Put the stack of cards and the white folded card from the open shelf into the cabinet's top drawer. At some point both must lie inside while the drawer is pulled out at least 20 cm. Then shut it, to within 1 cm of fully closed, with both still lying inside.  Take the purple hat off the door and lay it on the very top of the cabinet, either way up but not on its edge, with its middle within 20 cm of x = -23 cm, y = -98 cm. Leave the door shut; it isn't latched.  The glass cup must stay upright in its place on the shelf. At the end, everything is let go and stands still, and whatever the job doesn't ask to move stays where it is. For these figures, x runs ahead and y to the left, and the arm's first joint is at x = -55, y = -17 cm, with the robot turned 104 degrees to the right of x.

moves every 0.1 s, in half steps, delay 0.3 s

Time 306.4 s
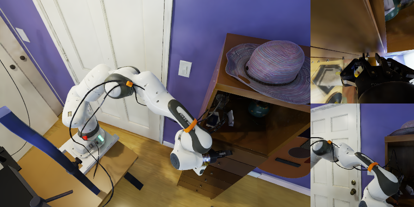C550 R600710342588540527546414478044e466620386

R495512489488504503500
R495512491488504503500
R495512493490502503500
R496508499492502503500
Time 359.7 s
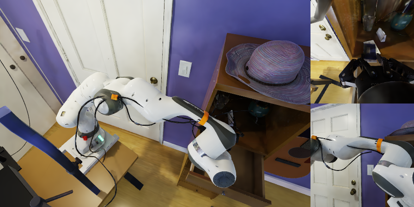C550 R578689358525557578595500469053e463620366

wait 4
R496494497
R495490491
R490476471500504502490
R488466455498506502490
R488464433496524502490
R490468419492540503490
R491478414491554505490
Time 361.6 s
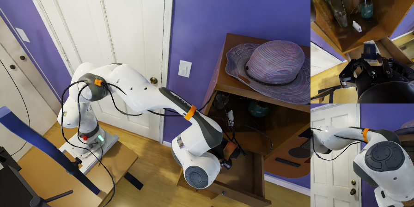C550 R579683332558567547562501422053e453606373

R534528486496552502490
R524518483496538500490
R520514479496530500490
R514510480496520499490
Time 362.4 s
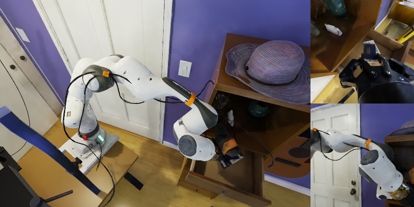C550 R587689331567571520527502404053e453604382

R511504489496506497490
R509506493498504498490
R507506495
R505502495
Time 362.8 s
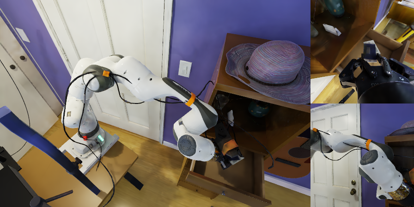C550 R587689330568571519525501403053e453604382

R505498495
R506494497
R506494499
R504496500
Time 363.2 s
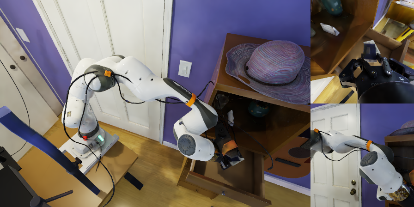C550 R587691329568571518524501403053e454605383

hold
hold
hold
hold
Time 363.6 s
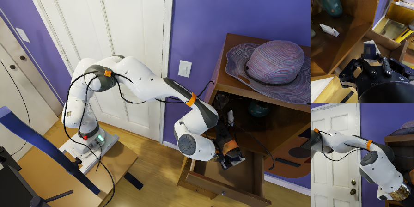C550 R588690329568571517524500403053e454605383

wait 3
R500508502
R502516504
R505540509
R508560515
R511578521
R513588521
R512586517
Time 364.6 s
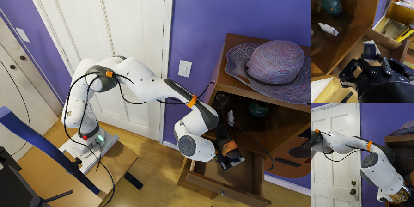C550 R588694330568571518525501403053e456607383

R512580513
R511568509
R511556507
R511544505
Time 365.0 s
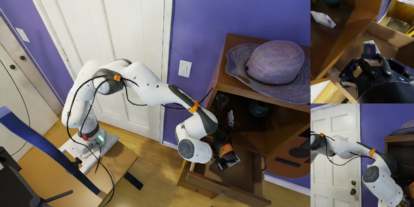C550 R589707333567572518525501403053e460611384

R510536503
R508524501
R506516499
R506506499
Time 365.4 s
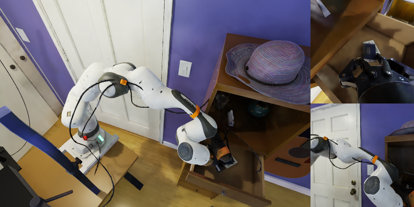C550 R590716335567572518525501403053e463615384

R504502500
R504498500
hold
hold
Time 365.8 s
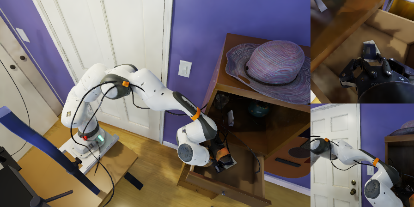C550 R590718335567572518525501403053e464617384

hold
hold
hold
hold
hold
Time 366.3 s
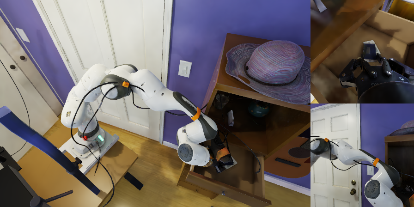C550 R591718335568571518525501403053e464617383

R498498502
R498498502
R498498502500500500514
R498498502500500500511
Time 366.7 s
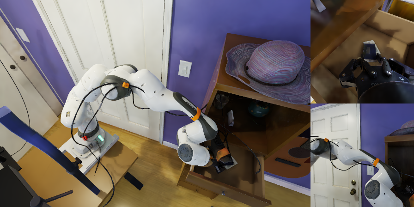C550 R591718334568571518525500403053e464617383

R498498502500500500511
R498498502500500500505
hold
hold
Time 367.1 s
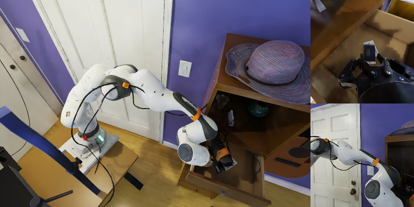C550 R591718335568571518525500403064e464617383

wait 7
R496494499
R494486499
R489464495
R487448492
R482416486500494498500
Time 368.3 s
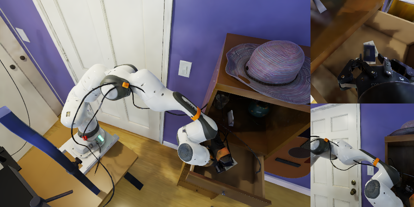C550 R591717335568571518525500403064e463616383

R480390482501488496500
R480370488507478493500
R479360495511468493500
R490376513513456488500
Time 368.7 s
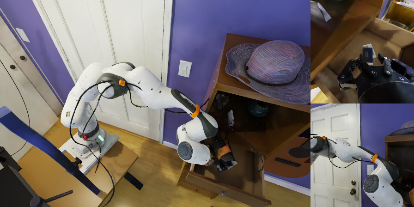C550 R591709333570569517526498403064e461613382

R502392530512446486500
R523424558514434482500
R540450580514426480500
R554482592512424480500
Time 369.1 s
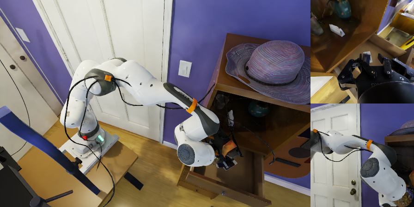C550 R590688333571563531540499408064e455607379

R564506593510426481500
R566532593508436485500
R566548591509446489500
R559558587507456493500
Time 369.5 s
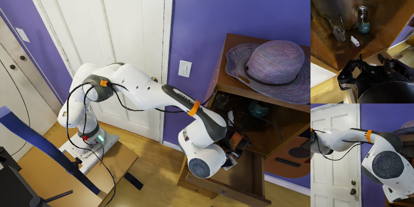C550 R594674348561549562572497431064e457611372

R553562584506464497500
R543558573504470500500
R534554562504476501500
R522544544502480504500
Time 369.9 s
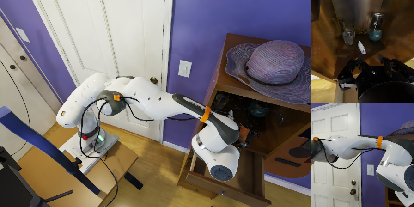C550 R602678362549542576585493449064e466624367

R514538531502484504500
R504532516503488506500
R499528510503492508500
R495526507503494510500
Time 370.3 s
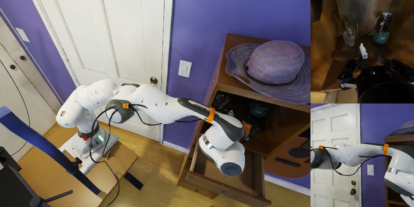C550 R607681370544540580589491455064e470633366

R493526507503494510500
R493526509503494510500
R493528509503494510500
R495526507503496510500
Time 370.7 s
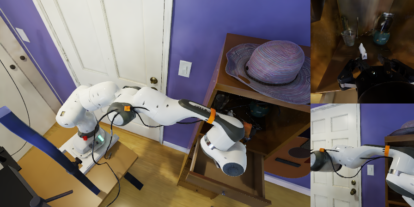C550 R608682370544540580589489457064e471636365

R499516504501496506500
R500506502
hold
R500494498
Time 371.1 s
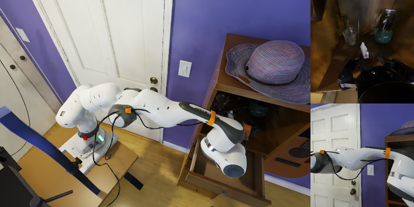C550 R607685371540540582591494459064e472639365

R498496498
hold
hold
R498504502
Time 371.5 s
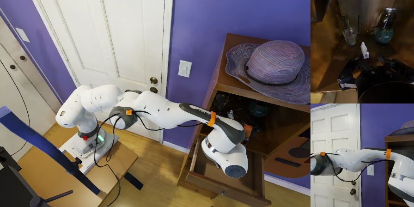C550 R608685371540540583591494459064e472641364

R498504502
R498504502
R498504502
R499506510498500502486
R500508516498500502486
R504512530498500500489
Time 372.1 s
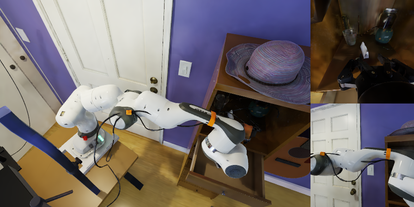C550 R608685371540540583591494459064e472641364

R507514539
R511516543
R514516545
R515514538498506498500
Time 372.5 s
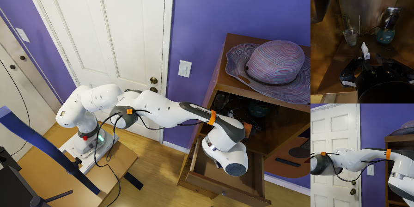C550 R607686375538540583592495461050e473641366

R514510534500506498500
R513504523500506496500
R512500515500506496500
R511494505500508496500
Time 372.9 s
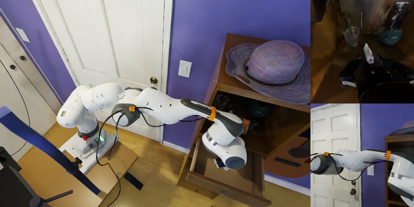C550 R608689381537541583592496462050e474641368

R508494501501508496500
R508492499501506496500
R506490499501506496500
R508490499501506494500
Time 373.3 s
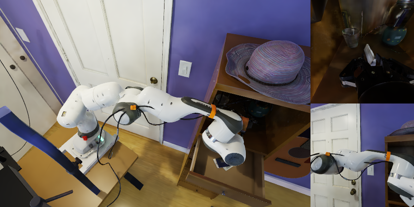C550 R609690384537542583592496462050e474641370

R508490499501506494500
R506490499501504496500
R502492502
R500496502
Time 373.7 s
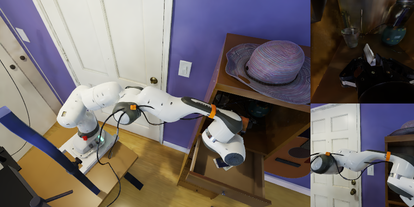C550 R610690384538542583592495461050e474641370

hold
hold
hold
hold
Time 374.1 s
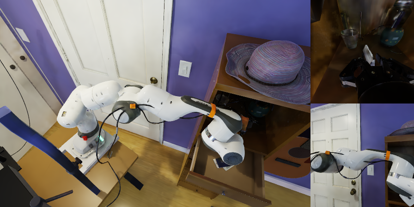C550 R610689384539541582591494459050e473639371

hold
hold
R502498500500500500460
R502498500500500500460
R502498500500500500460
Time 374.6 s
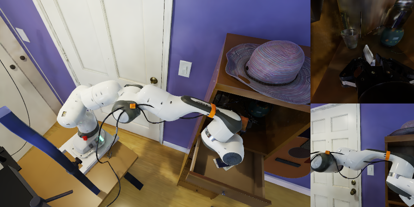C550 R610689384539541582591494459050e473639371

R502500500500500500463
R502500500500500500472
R502500500500500500481
R502500500500500500481
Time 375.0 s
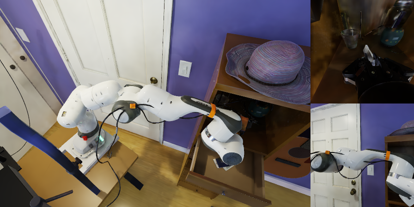C550 R610689384539541582591494459019e473638371

R502500500500500500481
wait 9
R500494496
R499486494
R496468484500502500490
R491450473
R479444432499514504490
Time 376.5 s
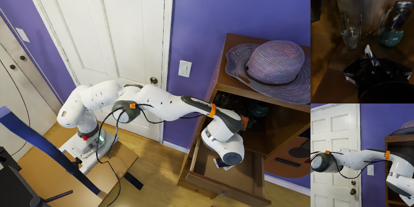C550 R610688384540541582591494459018e473638370

R467442395497524506490
R455448365495532509490
R443454352495536509490
R449470353494546513490
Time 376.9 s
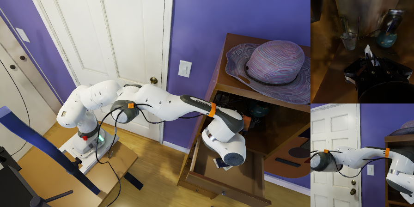C550 R611682377544541580589492455018e471635369

R458484358494554515490
R477506368494564519490
R490522374493574521490
R504538387493576523490
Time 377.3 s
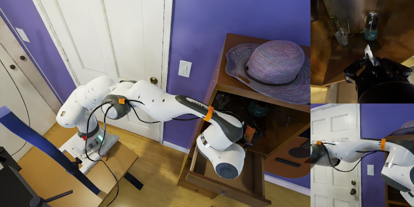C550 R608677355557545569579492440018e467627367

R509546394493576523490
R508560418494564519490
R506574433494552515490
R504594455496536513490
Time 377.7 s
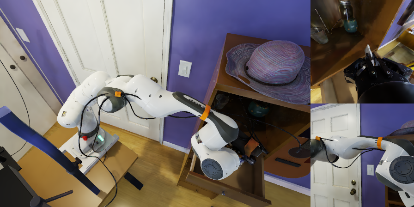C550 R610680333573554541552494415018e465621370

R502608471497524510490
R502606482499516508490
R504600485499512504490
R507582489498508502490
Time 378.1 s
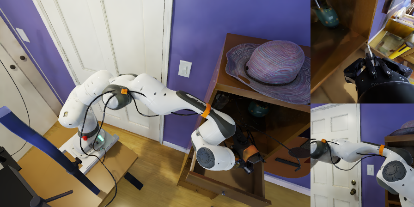C550 R612693324577561520529495404018e468625375

R509568493e514538486
R509552495e510530485
R507538495
R505522489
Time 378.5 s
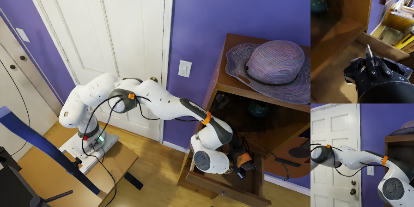C550 R612707323576563516523496403018e471630375

R505512489
R505502491
R505498493
R505496493
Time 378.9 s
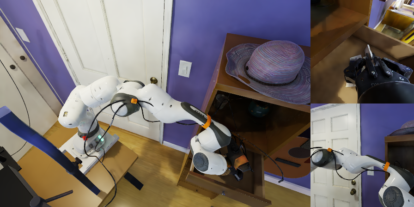C550 R612715323575564515523496403018e472634374

R505494493
R505496493
R503496494
R501498496
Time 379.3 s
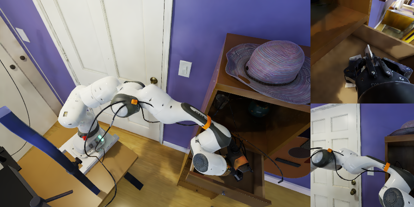C550 R612715323576563515523496403018e473635374

hold
hold
hold
hold
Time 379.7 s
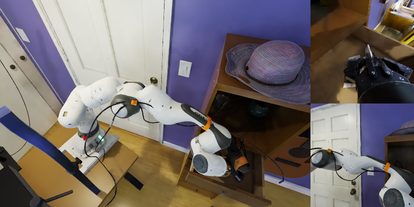C550 R613715322577563515523495403018e473635373

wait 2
R500500500500500500517
R500500500500500500517
R500500500500500500517
R500502500500500500510
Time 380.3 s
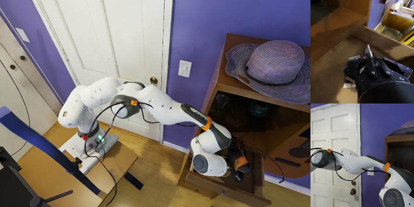C550 R613715323577562515524495403018e473635373

hold
hold
hold
hold
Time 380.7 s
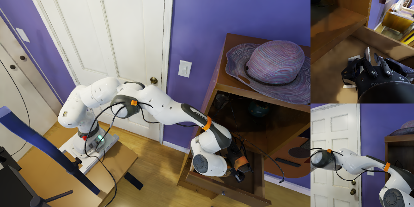C550 R613715323577562515523495403036e472635373

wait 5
R496492499
R492484499
R484464498
R473442497
R459422495
R443410495498498502500
R418402486486492498500
R397400481475486495500
